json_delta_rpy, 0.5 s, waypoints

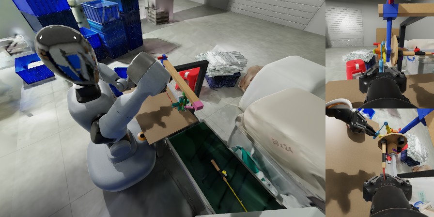R 464 69 626, 56 34 -76, 82 -11 56, 5. L 475 283 575, 98 -13 -17, -13 -99 0, 15. Camera 75 -585 1304, 32 57 -76, 87 -49 0

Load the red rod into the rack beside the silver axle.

{"right": {"position": {"x": 2.4, "y": -0.3, "z": 0.9}, "rotation": {"roll": 0.0, "pitch": -0.1, "yaw": 0.6}, "grip": 0.00}, "left": {"position": {"x": 0.1, "y": 0.1, "z": 0.2}, "grip": 0.00}}
